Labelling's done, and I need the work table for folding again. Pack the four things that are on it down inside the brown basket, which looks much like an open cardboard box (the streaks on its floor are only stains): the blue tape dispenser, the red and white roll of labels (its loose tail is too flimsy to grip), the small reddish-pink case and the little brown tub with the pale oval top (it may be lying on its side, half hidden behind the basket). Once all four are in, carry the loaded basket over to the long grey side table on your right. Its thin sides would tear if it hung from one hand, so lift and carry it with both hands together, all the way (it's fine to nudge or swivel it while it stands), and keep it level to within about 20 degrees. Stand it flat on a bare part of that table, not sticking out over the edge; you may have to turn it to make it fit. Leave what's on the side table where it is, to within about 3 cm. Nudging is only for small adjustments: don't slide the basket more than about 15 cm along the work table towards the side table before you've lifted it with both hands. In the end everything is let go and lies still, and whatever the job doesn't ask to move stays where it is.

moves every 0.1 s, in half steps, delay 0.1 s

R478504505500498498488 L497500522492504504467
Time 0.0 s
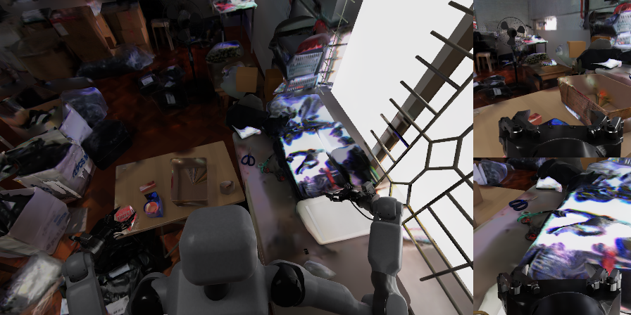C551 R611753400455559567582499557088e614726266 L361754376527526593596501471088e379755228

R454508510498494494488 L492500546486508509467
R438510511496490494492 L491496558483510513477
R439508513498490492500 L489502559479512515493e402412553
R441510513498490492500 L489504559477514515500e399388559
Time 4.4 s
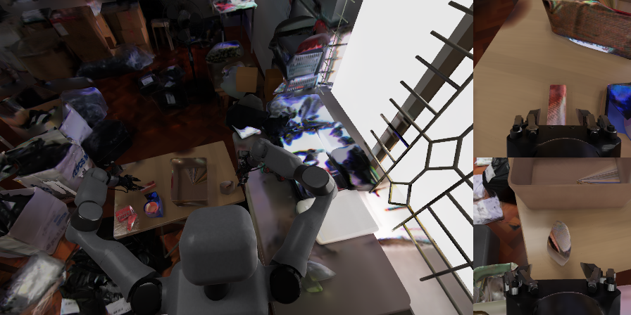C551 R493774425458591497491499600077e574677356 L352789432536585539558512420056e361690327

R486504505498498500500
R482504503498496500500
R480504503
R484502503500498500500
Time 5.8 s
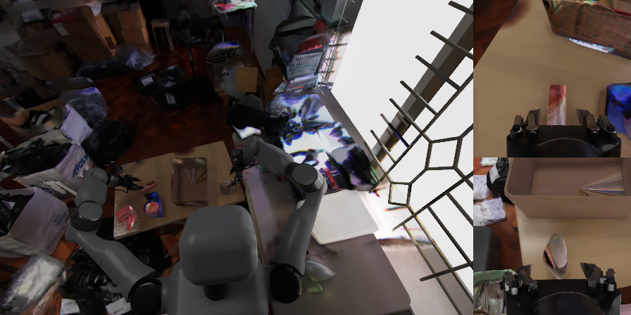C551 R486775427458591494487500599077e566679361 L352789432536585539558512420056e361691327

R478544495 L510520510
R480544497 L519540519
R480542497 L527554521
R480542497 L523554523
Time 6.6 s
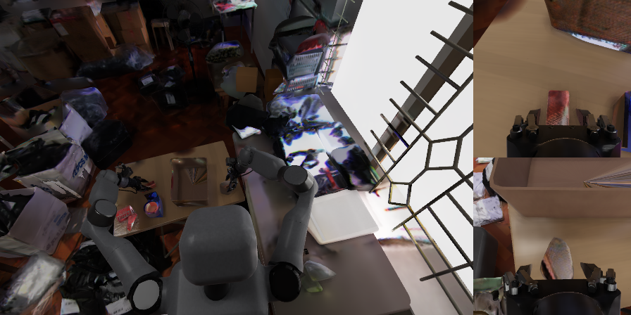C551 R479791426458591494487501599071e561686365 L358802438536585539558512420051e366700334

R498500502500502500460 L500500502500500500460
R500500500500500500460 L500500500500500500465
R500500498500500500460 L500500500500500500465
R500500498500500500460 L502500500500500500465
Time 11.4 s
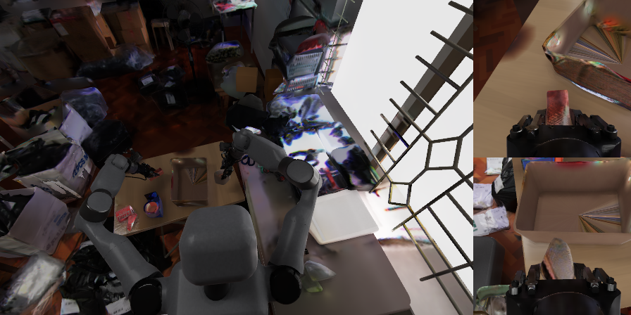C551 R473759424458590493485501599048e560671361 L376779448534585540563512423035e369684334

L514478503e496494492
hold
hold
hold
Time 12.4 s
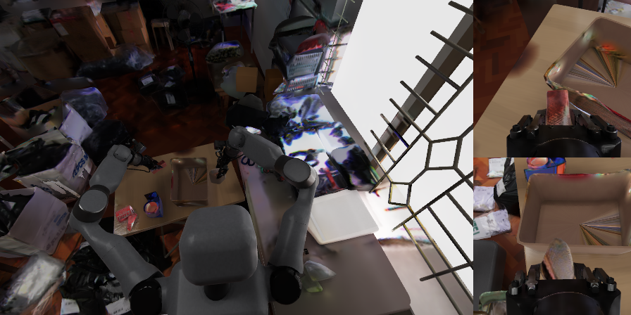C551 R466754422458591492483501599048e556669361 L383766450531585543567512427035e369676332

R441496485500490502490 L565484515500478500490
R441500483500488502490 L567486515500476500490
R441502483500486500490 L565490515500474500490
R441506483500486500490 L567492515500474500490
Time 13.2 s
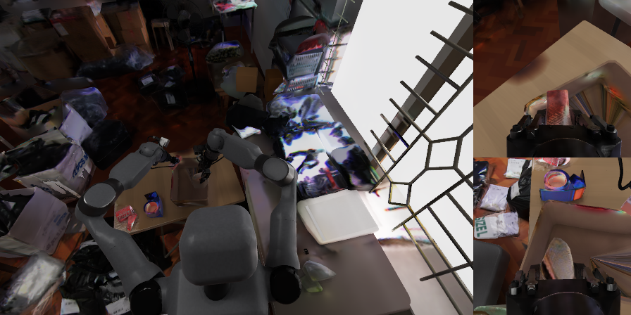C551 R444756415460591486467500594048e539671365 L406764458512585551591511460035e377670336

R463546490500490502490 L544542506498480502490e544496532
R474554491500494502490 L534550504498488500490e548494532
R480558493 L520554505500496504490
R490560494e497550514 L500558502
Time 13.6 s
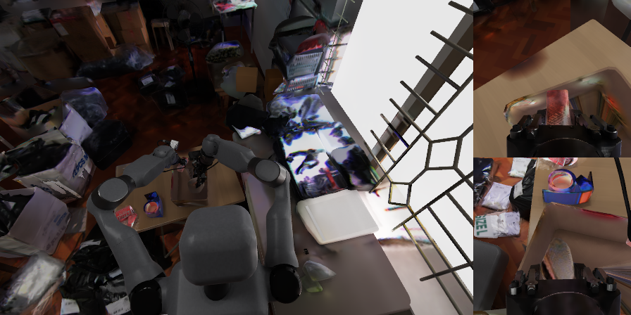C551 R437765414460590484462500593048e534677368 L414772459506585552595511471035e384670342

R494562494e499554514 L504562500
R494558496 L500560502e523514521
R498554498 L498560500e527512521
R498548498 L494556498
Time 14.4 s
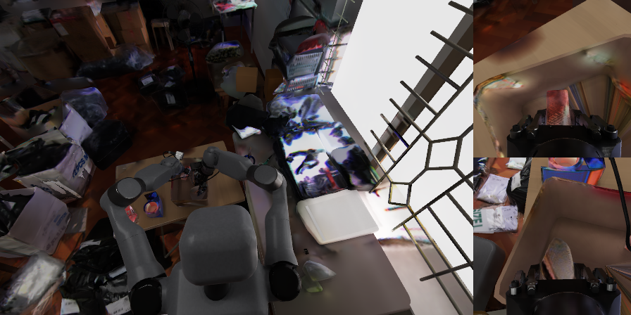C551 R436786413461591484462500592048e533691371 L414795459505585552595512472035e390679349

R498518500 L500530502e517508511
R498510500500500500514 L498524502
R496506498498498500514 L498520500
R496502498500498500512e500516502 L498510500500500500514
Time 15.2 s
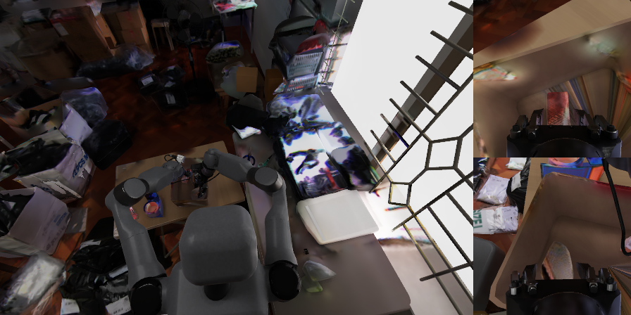C551 R436788413461590484462500592061e533695371 L414801459505585552595512472046e392682351

hold
hold
R500470500
R500440500
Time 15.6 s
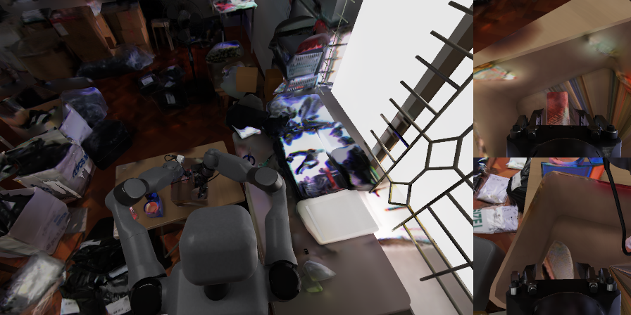C551 R436788413461591483461500592061e534694371 L414801459505585552595512472046e392682350

R498440504
R504446504516490501500 L500464500
R508446502530482501500 L500430500
R510448502530482501489e542464490 L500410506
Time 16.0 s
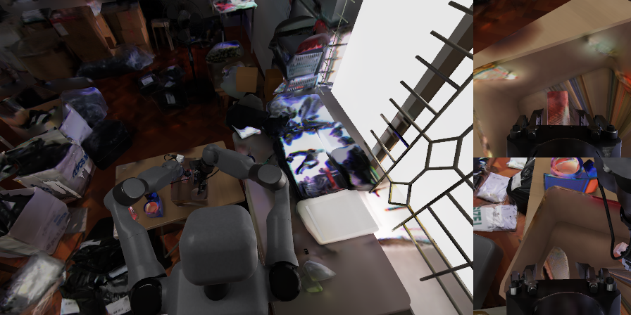C551 R437777414461591489458493590061e536688370 L414797459504585552595512472046e391679350

R510464496522484499489e534478492 L504416504e507442484
R512470495518486499492 L506422500e511444483
R506476500514490499500 L502444500
R510480502516490499500 L494448494498502502500
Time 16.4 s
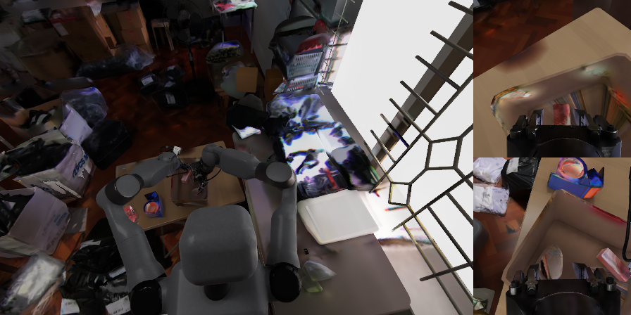C551 R439770414462593499448479583051e543682368 L414782460505585553595512472046e391669346

R516482503520488497500 L489442484
R520478503520488497500 L483424489498502502500
R512484499512492497500 L490448492e517454483
R522486501518488495500 L477464481498504504540e521454483
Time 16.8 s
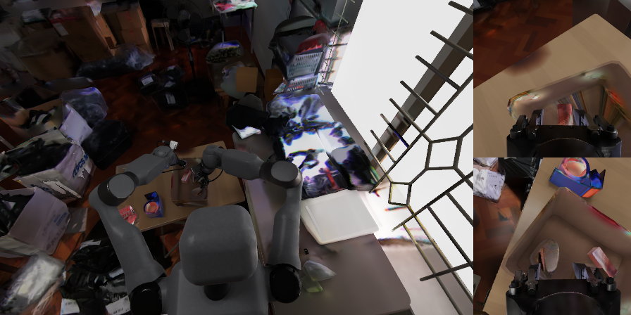C551 R442766415463593508442470576051e548677366 L412770457505586551595512471046e391662342

R532482507530480493500e537482486 L458470464494508510540
R538482504532478493500e543478482 L448476460492508510530
R534484500530478493500 L454488460492508508512
R538490502531480489500 L454502458490508508500e513472485
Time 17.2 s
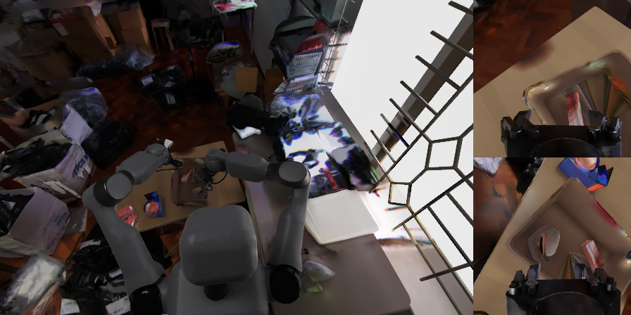C551 R448763417466591522431459560051e554673364 L404765451503588547592516465085e392654337

R540494502531480487500 L456508458490508506500e522472491
R540498500529480487500 L452508460490508510500
R540498502529480485500 L450508460490508510500
R540500502529480483500 L456508460490510508500
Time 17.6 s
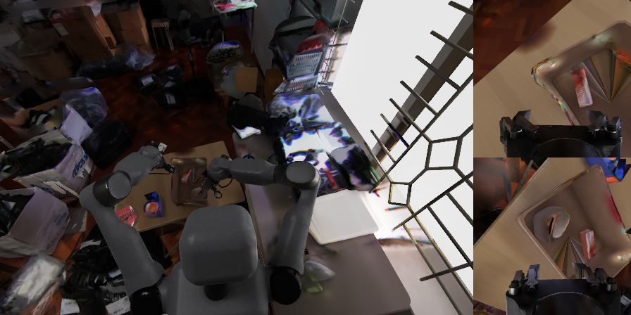C551 R456762419470587538420455539051e559667359 L395767442500591541589518458086e394650335

R540498502529482483500 L454510458488510509500e518484495
R544500504529482483500 L454510460488510509500e524484501
R542500504529482481500 L450508462488512511500
R546500504527484479500 L452508460488512509500
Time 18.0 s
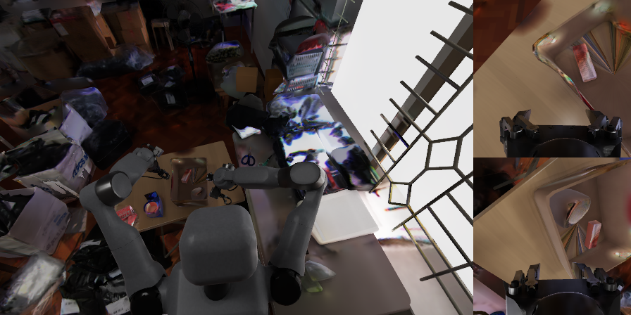C551 R464761421474581553410460518051e562662356 L386770434498594533584520449086e396648334

R544498504527484479500 L454506462490512506500
R548498506527486479500 L454506462490512506500
R552498506527486477500 L454508460488510509500e510496502
R556498507525486477500 L456510460488512507500e512498505
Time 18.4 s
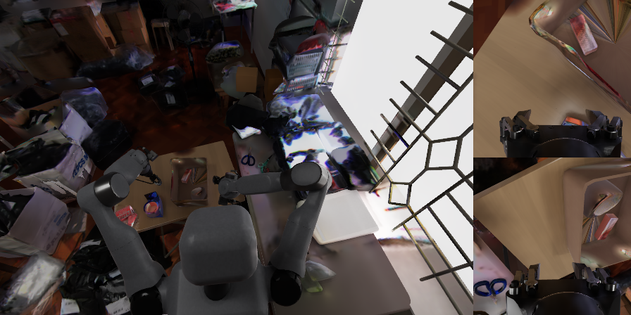C551 R474760423480572567404473500051e563657353 L377772426496597525578519440086e395648333

R558500505523488477500 L454508462486512509500
R534500502513494485500 L450508462486510509500
R510502498 L456508464488512507500
Re510510502 L454510462488512505500
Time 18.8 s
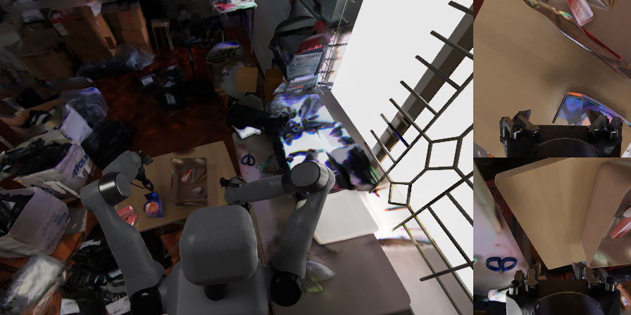C551 R483761424484565574401486491051e562653350 L368774417492598516571517431086e396648334

Re514512501 L452510460488512505500
L452510460488512507500
L454510460488512505500e480508493
L456512462488510505500e476510493
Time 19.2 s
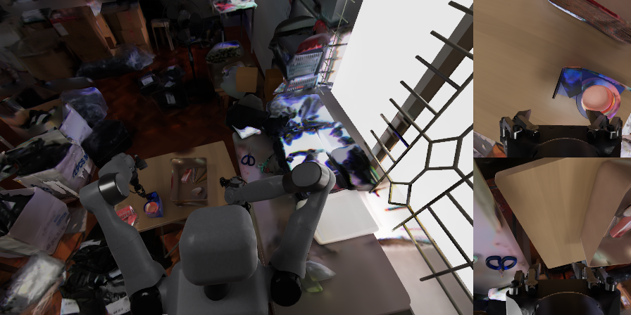C551 R483760424484565574401486491051e563654350 L358776409490599508563513423086e395649334

L458512464490510502500
L460510464490512502500
L454510460490510502500
L454510462490508502500
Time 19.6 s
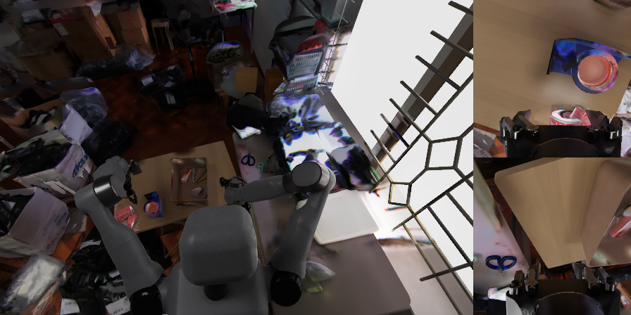C551 R483760424484565574401486491051e563654350 L349778401488599501556508417086e391650333

L454510462490508502500
L473506477494504502500
Re510510502 L477506479496504502500
Re510510502 L475506479494506500500
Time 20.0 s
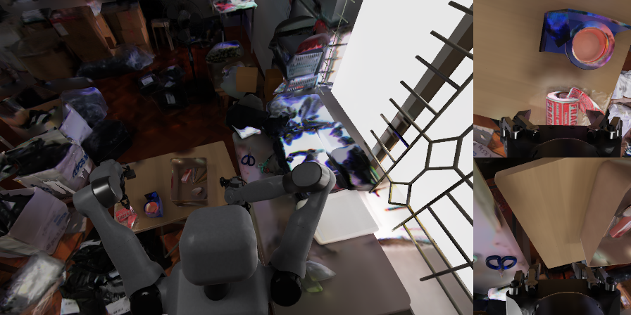C551 R483760424484565574401486491051e563655351 L342780395486599496552504414086e389652333

L473508475494504500500
L481504487e486504493
L487502489e486502491
L492502492498502500500
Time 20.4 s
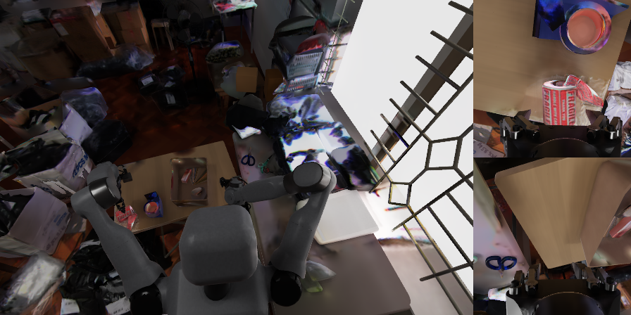C551 R483760424484565574401486491051e564656351 L337781390485599493549501413086e387653333

L490502492
L488502491
L488502491498502500500
L490502490
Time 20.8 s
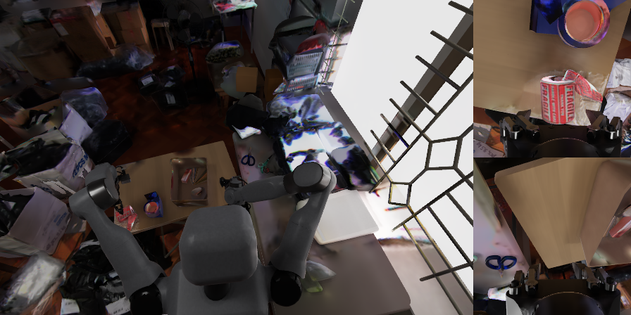C551 R483760424484565574401486491051e564656351 L335781388485599492548500412086e385654332

L490502492
Re510508502 L492502494
Re510508502
hold
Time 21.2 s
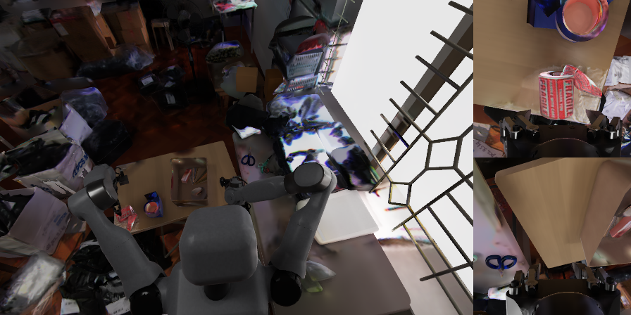C551 R483760424484565574401486491051e565656351 L333782387485599491548500412086e385654332

hold
hold
L498518500
L494538498
L494552494498498500500
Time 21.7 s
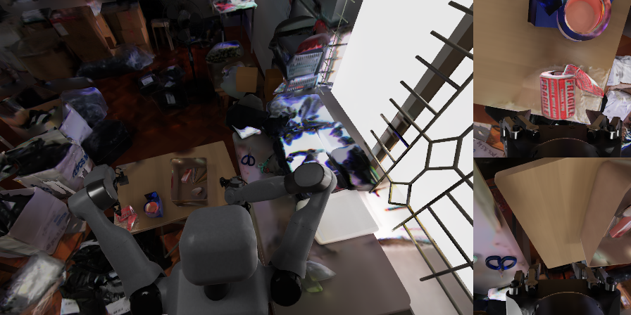C551 R483760424484565574401486491051e565657351 L333784387485598492548500412086e384655332

L496552496498496500500
L496550498
L494550496
L496544498e480530503
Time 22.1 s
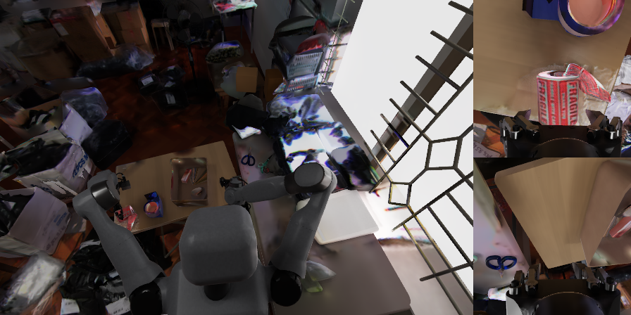C551 R483760424484565574401486491051e565657351 L331794386485598491549500413086e382661335

L498540498e482526503
L502522504502498498460
L502508502500500498460
L502500504502500500460
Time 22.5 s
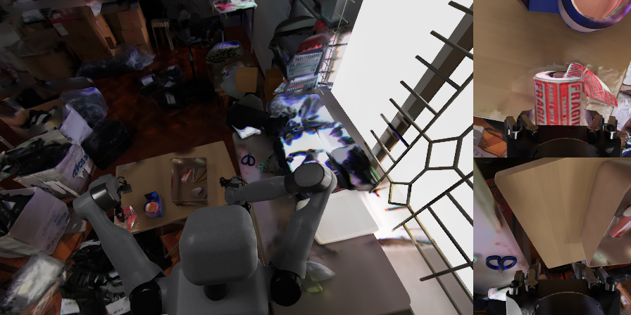C551 R483760424484565574401486491051e565657351 L330800385485598491549499413073e380665336

L502500504500500500460
L502500504500500500460
L502500504500500500460
L523472513
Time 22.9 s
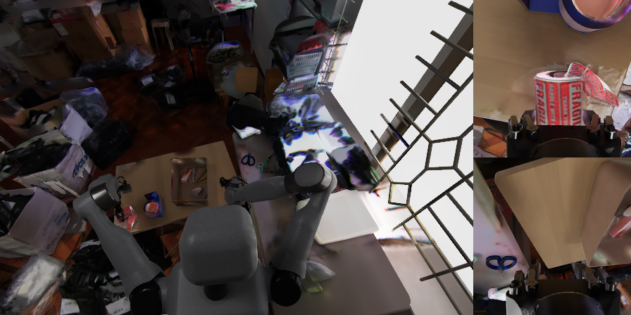C551 R483760424484565574401486491051e565657351 L330800385485598490549499413069e380665336

L541444524
L558416537
L564408537
L566404539
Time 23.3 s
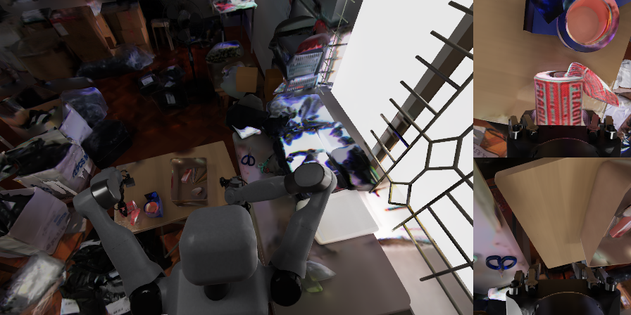C551 R483760424484565574401486491051e565657351 L339789389485598490550499413069e384658335

L566404539e531450481
L539442526e513472485
L515480513
L498498496
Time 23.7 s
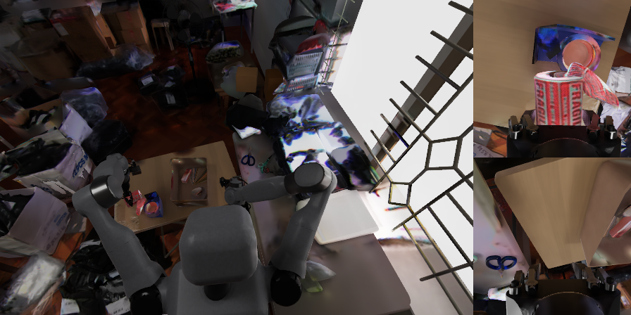C551 R483760424484565574401486491051e565657351 L349775396485599491549500413069e390650333

L498498496
hold
hold
hold
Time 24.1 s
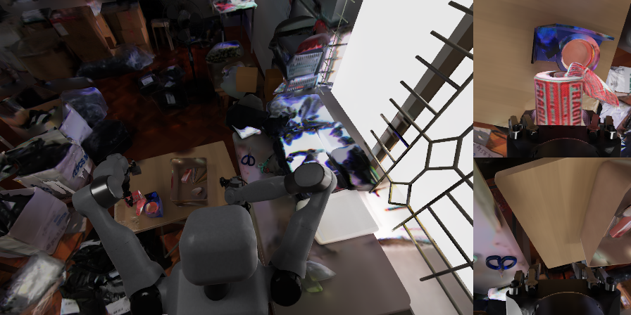C551 R483760424484565574401486491051e565657351 L349775395485598491549499413069e390650333

L519472511
L539448522
L550444534502504500490
L552458534502506500490
L551472530502512500490
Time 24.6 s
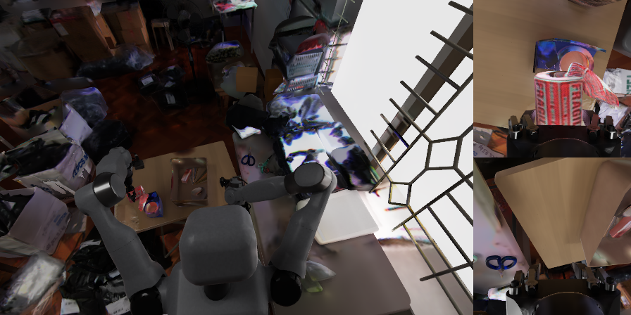C551 R483760424484565574401486491051e565657351 L356766399485598490549499413069e394647332

L554476532502518500490
L555480529500520500490e510492498
L557486529500522500490e506496500
L562492533502522498490
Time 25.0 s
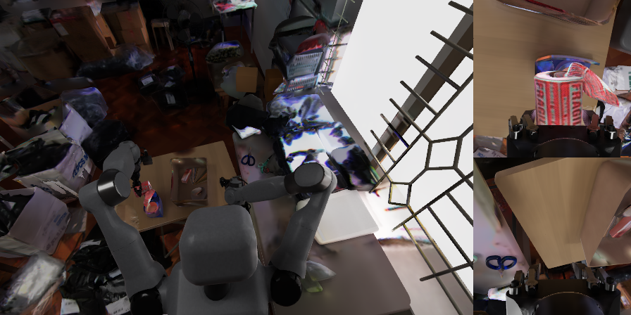C551 R483760424484565574401486491051e565657351 L365762404483598492538499408069e398645333

L560494531500524498490
L560494531500526500490
L560498531500526500490e504504506
L560500531500528498490e498506506
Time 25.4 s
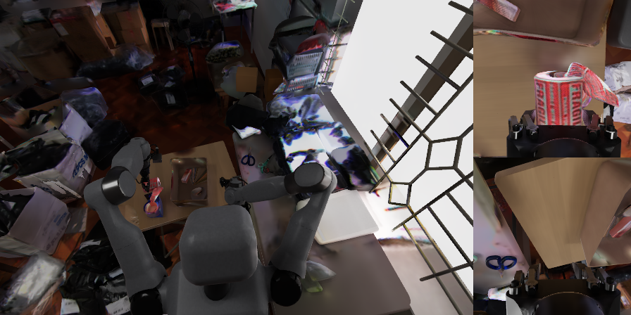C551 R483760424484565574401486491051e565657351 L376760410482598495522500402069e402644334

L563500529500526496490
L559498529500526500490
L562498531500528500490
L560500531500528498490e496512510
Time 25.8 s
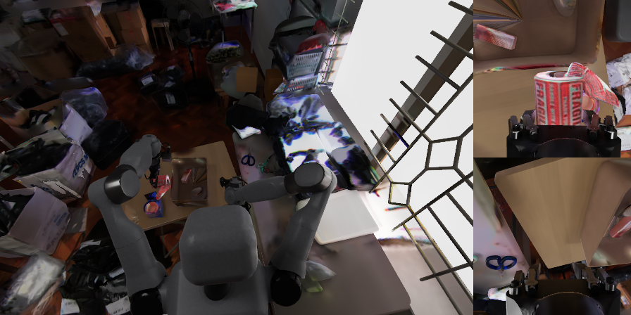C551 R483760424484565574401486491051e565657351 L387760416482598499503499400069e403645336

L558498531500528498490e490516508
L564502531502526496490
L562502531502524498490
L559510529500524500490
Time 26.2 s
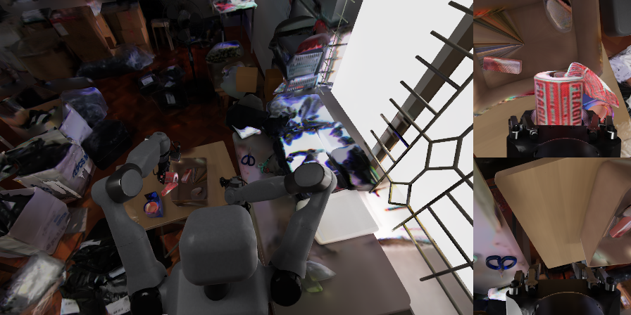C551 R483760424484565574401486491051e565657351 L398759422483598502485500401069e404648338

L557516529500522500490e501526522
L551530526500520500490e491534522
L551540522500518496490
L541550516500516498490
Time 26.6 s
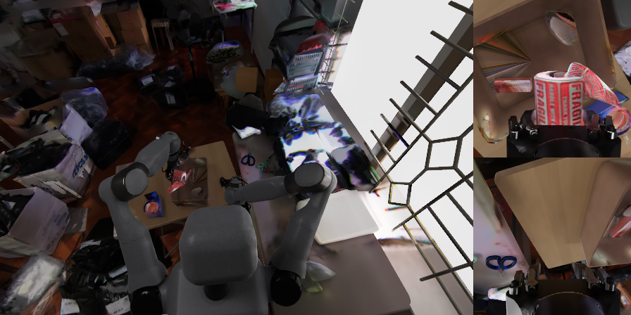C551 R483760424484565574401486491050e565657351 L407763427482598505470500405069e406652342

L531554513500512500490
L520560505498506498490e485542523
L514562503e477548521
L512564499
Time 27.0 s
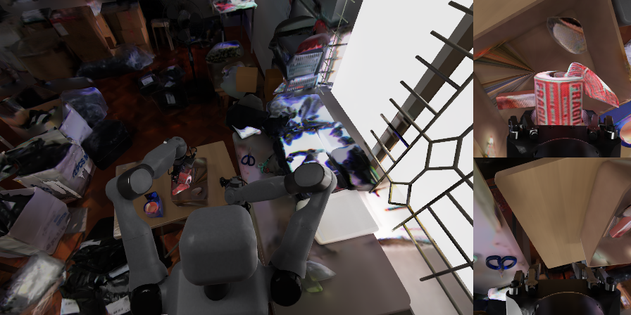C551 R483760424484565574401486491050e565657351 L412774430483598506464499407069e406658346

L510562500
L506560498
L504558498e485542515
L502552500e481544513
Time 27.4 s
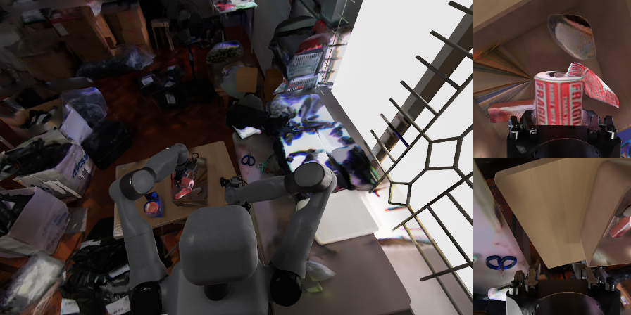C551 R483760424484565574401486491050e565657351 L412786430483598506464500407069e404666350

L508548498
L508538500
L506534500
L504526502
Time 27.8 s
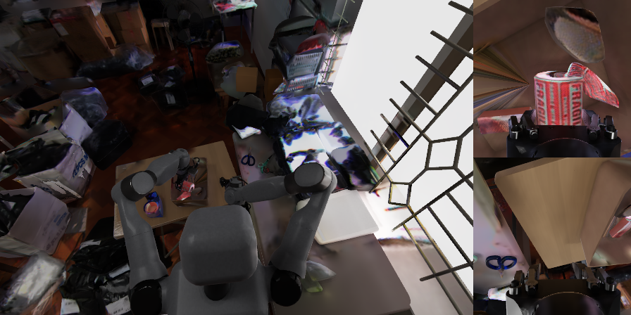C551 R483760424484565574401486491050e565657351 L412795429484599506464499407069e402672352

L504522500e486524505
L504512502500500500514e486518501
L510506500500500498514
L508500502500500500512
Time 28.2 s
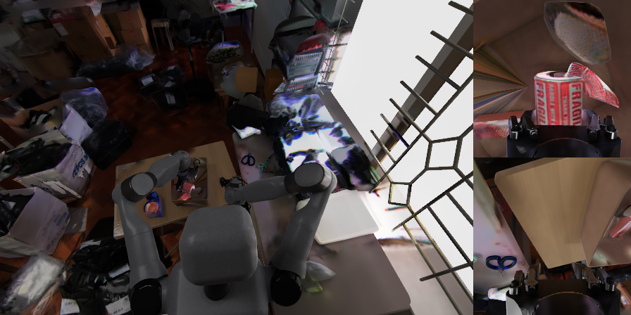C551 R483760424484565574401486491050e565657351 L412798430483598506464499407073e400676352

L506500500500500500505
L506502500
L506502500
L504502498
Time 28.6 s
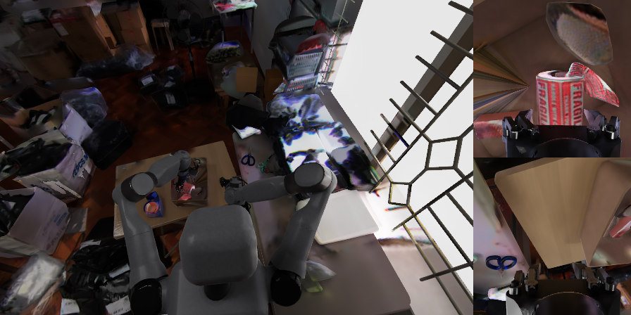C551 R483760424484565574401486491050e565657351 L412798430483598506464499407082e400676352

L504502498
hold
L508468498
L516434495
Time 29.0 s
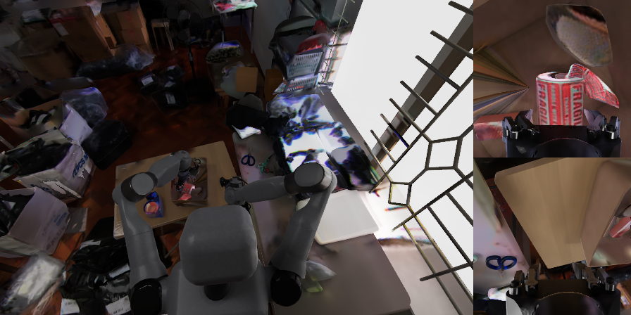C551 R483760424484565574401486491050e565657351 L413797429483598505464499407082e400674352

L518400491
L515390481e474440461
L498406466504512500500e454440448
L488428453506524498500
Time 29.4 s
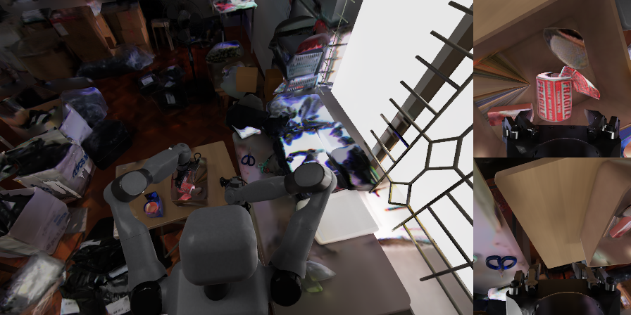C551 R483760424484565574401486491050e565657351 L416779426483598506462499407082e397665346

L475458443506530500460
L471476445506530502460
L467494443504530502460
L465498446504532504472
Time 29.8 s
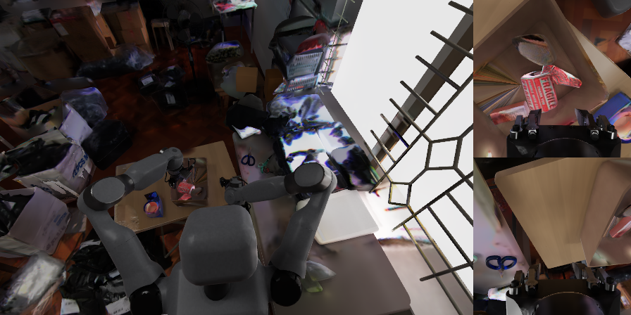C551 R483760424484565574401486491050e565657351 L411771417485598515444504417047e386655334

L463502444506534504483
L465502446506534504492
L463504444506534506500
L465504446506534506500
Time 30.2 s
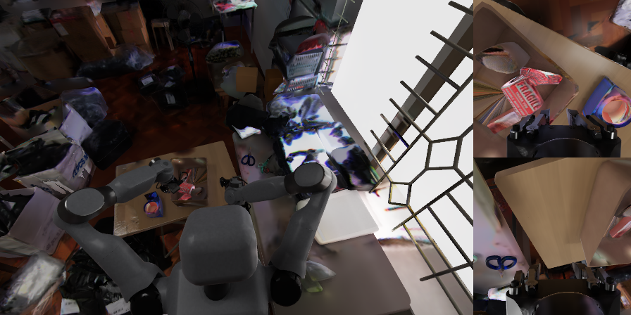C551 R483760424484565574401486491050e565657351 L404770408487596524425506435025e376652321

L465504444506534506500
L463504444506532508500
L465506444506530508500
L467506445506530508500
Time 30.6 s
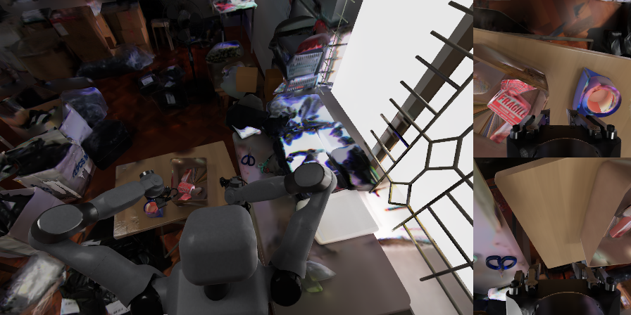C551 R483760424484565574401486491050e565657351 L397771398488594533410504456025e366652307

L467510445506528508500
L469512445506524506500e448542416
L482510463502512502500e466532448
L489516472502508500500
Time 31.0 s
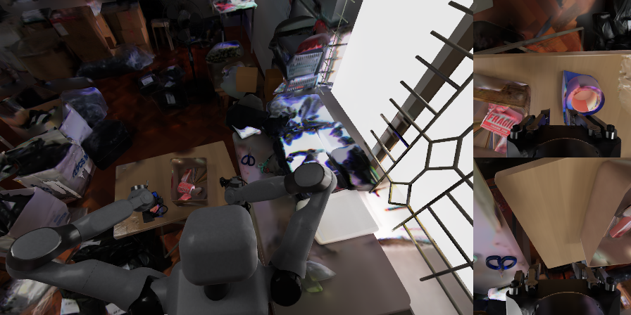C551 R483760424484565574401486491050e565657351 L391772389490591539404501473025e357658292

L483518475502510504500
L485524469500506502500
L491512482
L498516490
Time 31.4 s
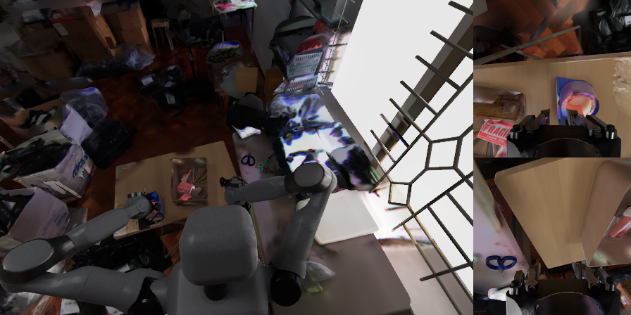C551 R483760424484565574401486491050e565657351 L388775384490590542402499479025e353662286

L498518496
L500522494
L498520496
L500520496
